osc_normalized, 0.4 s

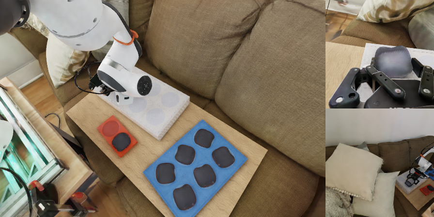R 415 94 272, -10 86 -51, 98 17 8, 74. Camera 278 -518 880, 30 42 -86, 70 -71 -11

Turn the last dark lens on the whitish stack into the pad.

[-0.066, -0.081, 0.169, 0.044, -0.403, 0.214, 0.21]
